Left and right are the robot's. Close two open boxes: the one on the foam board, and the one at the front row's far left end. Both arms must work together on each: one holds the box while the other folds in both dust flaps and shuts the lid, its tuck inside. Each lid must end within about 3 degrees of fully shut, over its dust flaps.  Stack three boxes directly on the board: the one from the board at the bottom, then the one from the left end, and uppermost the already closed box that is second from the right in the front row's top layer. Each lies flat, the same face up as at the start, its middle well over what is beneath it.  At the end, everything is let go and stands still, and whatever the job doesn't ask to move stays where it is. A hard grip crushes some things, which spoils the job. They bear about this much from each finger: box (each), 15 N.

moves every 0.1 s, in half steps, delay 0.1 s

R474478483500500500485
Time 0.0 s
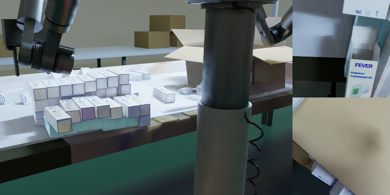C514 R590534611483596522529483594094e644519604 L402546506498600500581502558094e421524460

R448456465500500500485
R436446458500500500479
R438446458500500500484e403444526
R464466475500498500494e454458522
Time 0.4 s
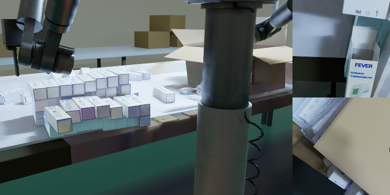C514 R578525602483596522529484594067e628514606 L402546506498600500581502558094e421524460

R491488496
hold
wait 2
R492502500497506503500e498502499
R462516499493516506500e490508493
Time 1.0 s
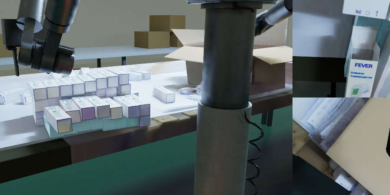C514 R576523602483596522529484594066e623511607 L402546506498600500581502558094e421524460

R426534497490528507500e477516486
R398554499486540510500e466524477
R380574502489550512500e462530469
R371594507493554510500e458534464
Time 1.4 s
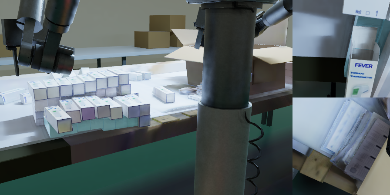C514 R559532602481596519552493585066e619514604 L402546506498600500581502558094e421524460

R372608512496556509500e457534460
R382616518503556510500e459532460
R398616522511550509500e463530459
R415608523515542508500e465528460
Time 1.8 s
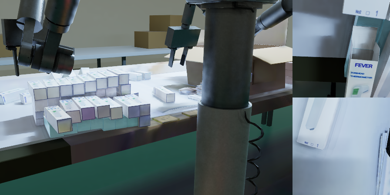C514 R534554606483595526583499556066e611521596 L402546506498600500581502558094e421524460

R433590522515532508500e471522467
R455566515512522507500e480516475
R474538510507512504500e489510484
R490514503e494504493
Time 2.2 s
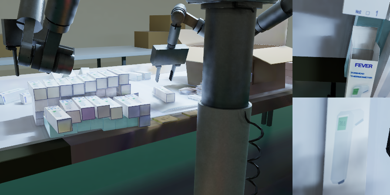C514 R521571610485591539593500537066e605525590 L402546506498600500581502558094e421524460

hold
hold
hold
hold
R504510501500502500495 L500500500500500500470
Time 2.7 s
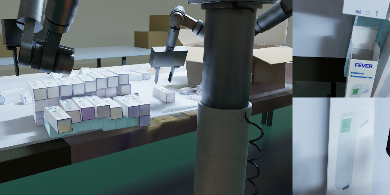C514 R521572610485591539593500536066e605526589 L402546506498600500581502558094e421524460

R510520497500502500495 L500500500500500500470
R512522497500504500494 L500500500500500500487
R512524497e508524477
R510524497e509526474 Le484494488
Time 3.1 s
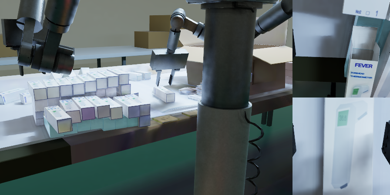C514 R522576609486591540594500534059e606528588 L402546506498600500581502558065e421524460

R509526495500504500500 Le479494485
R505524496
R502524499
R500526500
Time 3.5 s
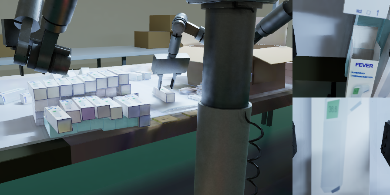C514 R524581609486590540595500532058e608532584 L402546506498600500581502558064e419524458

R500526500
R501526498 Le478492483
R502524499 Le474490483
R500526500
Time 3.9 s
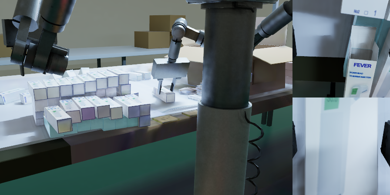C514 R524586609486591540595500533058e610534582 L403546506498600500581502558064e417523457

R500526500e503514482
R499514498500500500483e502512485
R499504498498500501483 Le486494489
R500500500500500500494 Le487494491
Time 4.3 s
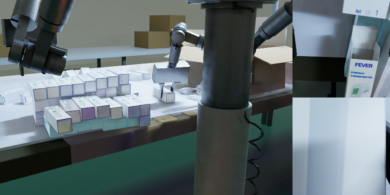C514 R524590609487591540595500532046e611536580 L403546506498600500581502558064e416523457

hold
hold
hold
R500488500
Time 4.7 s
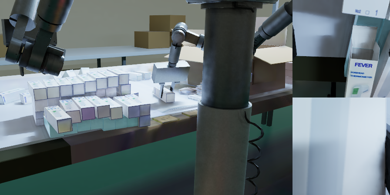C514 R524590609487591540595500532043e610536580 L403546506498600500582502558064e415522456

R500478500
R500474500500498500500
R499472498 Le482492487
R501472496500490500500 Le478488483
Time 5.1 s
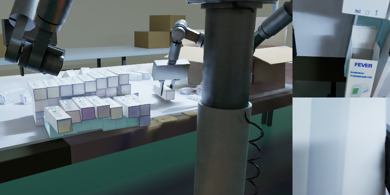C514 R524586609486591540595500533043e610535581 L403546506498600500581502558064e414522455

R502474493500484500500
R504476491500478500500
R504478484500472500500
R504482486500474500500 L502496499e477486486
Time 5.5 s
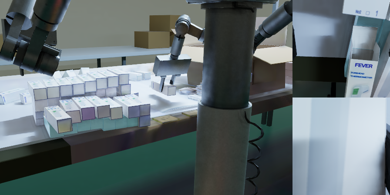C514 R524580606480591537588500548043e613533584 L402546506498600500581502558064e412520454

R503486489500478500500 L502492501e476482488
R502482487500474500500e521502506 L500486500
R503476482500468500500e523500508 L502484501
R503474482500466500500 L502482501
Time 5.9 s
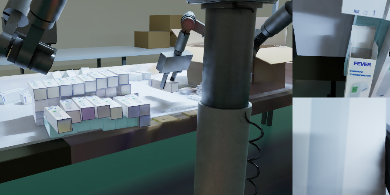C514 R524577603474591533578500563043e617533587 L403544507498600500581502558064e409518453

R503476482500464500500 L504482501e477478494
R503476482500466500500 L504484501e472474491
R503476482500466500500 L502484499
R503476482500466500500 L502482501
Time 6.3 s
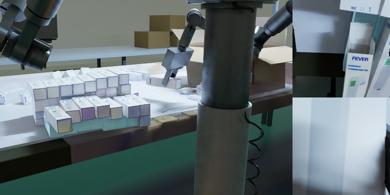C514 R525572599467591524558500581043e622531591 L403540507498600500581502558064e406515453

R506474484501466502500e519496509 L504482501
R505474482501466502500e516498506 L504482501e475474493
R505476480500466500500 L502484501e469468488
R503476480500466500500 L499484498
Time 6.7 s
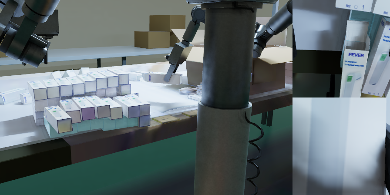C514 R526567595461591515535500594043e625529594 L404536507498600500581502558064e404511454

R501476483500466500500 L504484499
R503476482500466500500 L504482501
R505474482498466501500e499496504 L504482501e474468491
R505474482498466501500e496500499 L504484501e468464484
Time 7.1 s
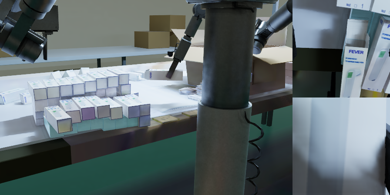C514 R526561590458590504509499600043e627526597 L405533507498600500582502558064e402508454

R505476480500466500500 L501482498
R505476480500466500500 L502482499
R503476480500466500500 L504484501
R503476480500466500500e482494501 L504484501e476468490
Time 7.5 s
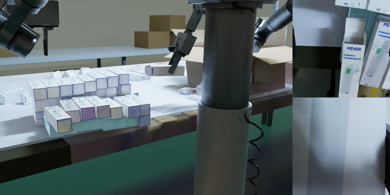C514 R527556586457590493483500599043e626524599 L405529508497600500582502558064e398503454

R503476480500466500500e476498497 L504484499e473462485
R504476478499466498500 L501482498
R505476480499466498500 L504484499
R503474480500466500500 L504484499
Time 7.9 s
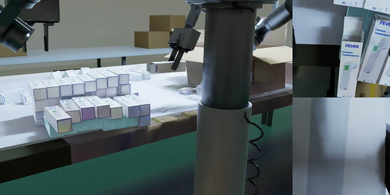C514 R528551582461591483458500591043e623522600 L406526508497600500582502558064e395497453

R505476480500464500500e470494496 L504482499e481468491
R503486489500480500500e478504490 L504490499e482472489
R501496496
hold
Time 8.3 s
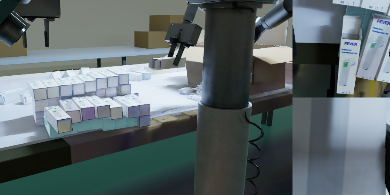C514 R529547579465590476442499581043e618520600 L407522508497600501582502557064e393493453

hold
hold
hold
hold
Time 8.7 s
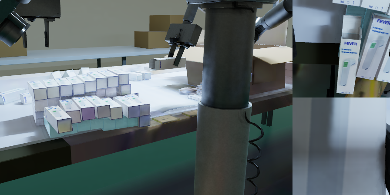C514 R529547579465590476442499581043e619520600 L407522508497600501582502558064e393493453

hold
L506504507502504499500e501502502
L522512527505512496500e507506508
L546522551508524493500e514510519
L571530573512536490500e521516529
L595536589517546487500e527520534
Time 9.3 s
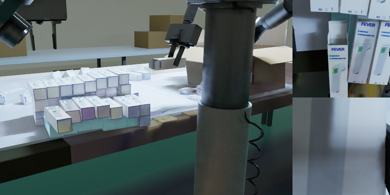C514 R529547579465590476442499581043e619520600 L416526518502600506590495543064e396496456

L615538602523554485500e534524538
L633538607527560486500e540528543
L650534608530562487500e545528545
L664526606533564486500e549528546
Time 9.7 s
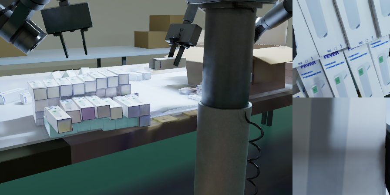C514 R529547579465590476442499581043e619520600 L439533537516597519598483504064e402500464

L673518599538564487500e551528546
L676510588540562488500e552526543
L674500576541560490500e554524541
L669494563540554493500e553520539
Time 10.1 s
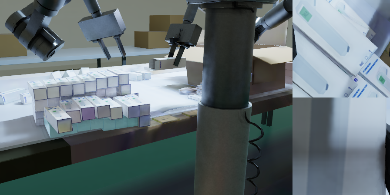C514 R529547579465590476442499581043e619520600 L475536558537587533586481453064e413505473

L654488551540548493500e549518533
L634482538536542494500e543516527
L610482526530532495500e536510523
L582484518522522496500e525508515
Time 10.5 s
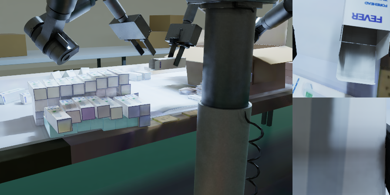C514 R529547579465590476442499581043e619520600 L506533568553575540564495424064e422509479

L546492509512512497500e515504510
L518498503504504499500e505502503
hold
hold
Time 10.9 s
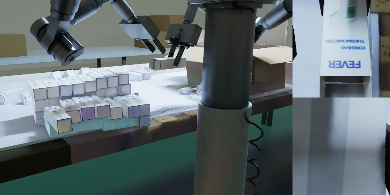C514 R529547579465591476442499581043e619520600 L514532570558571541558500419064e425510481

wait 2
R500500500500500500495
R500500500500500500495
R500500500500500500495
R500500500500500500508
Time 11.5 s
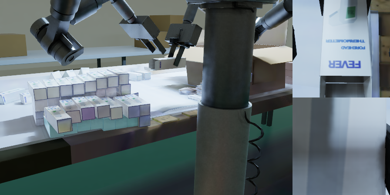C514 R529547579465591476442499581043e619520600 L514532570558571541558500419064e425510481

hold
hold
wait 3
L494508495
L488516489
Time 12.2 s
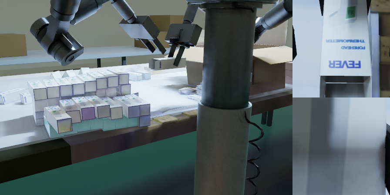C514 R529547579465591476442499581043e619520600 L514532569558571541558500419064e425511481

L486520487e523546479
L485522490e533554478
L490522488499502498494
L488522487500502500494
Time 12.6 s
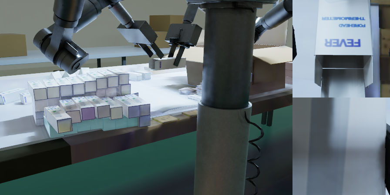C514 R529547579465591476442499581043e619520600 L512537567558571541558500418063e428518477

L484520488500500500495e517534478
L484520488e525538478
L490522488
L489522491
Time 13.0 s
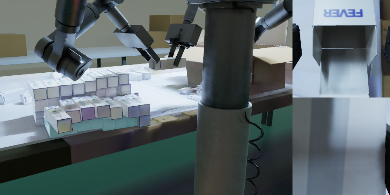C514 R529547579465591476442499581043e619520600 L508541565558571541557500418057e430523472

L490524493
L492526494e518526482
L495516497500500500465e520520490
L501504498500500500465
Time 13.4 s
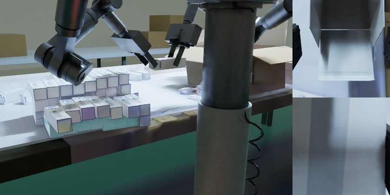C514 R529547579465591476442499581043e619520600 L506546563558570541557500418048e431527469

L499500498500500500484
hold
hold
hold
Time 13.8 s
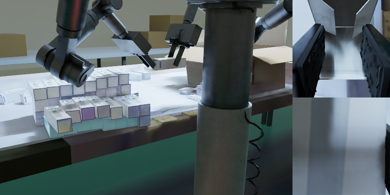C514 R529547579465591476442499581043e619520600 L506546563558571541557500418024e432528469

hold
L506502505
L510502507
L513502509
L513502509e528508511
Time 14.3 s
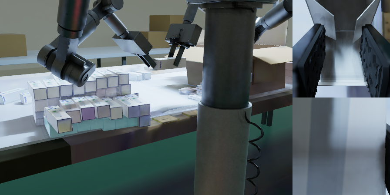C514 R529547579465591476442499581043e619520600 L507546564558570541557500418023e433528469

L502496499e520510503
L490488493
L482490487
L482494487
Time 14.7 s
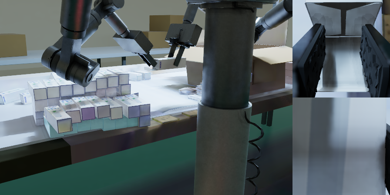C514 R529547579465591476442499581043e619520600 L507545564558570541557500418023e435529470

L480498487
L479500485
L479506485
L482510487
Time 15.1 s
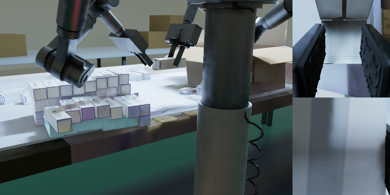C514 R529547579465591476442499581043e619520600 L503544561558570541557501418023e432529467

L484514488
L485518490
L486520489
L486520489
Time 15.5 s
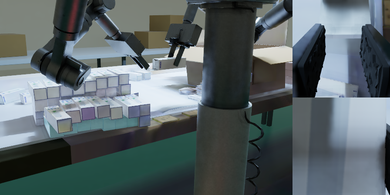C514 R529547579465591476442499581043e619520600 L500548559558571541557501418023e430530463

L498516499
L510514505
L518506511
L520502513
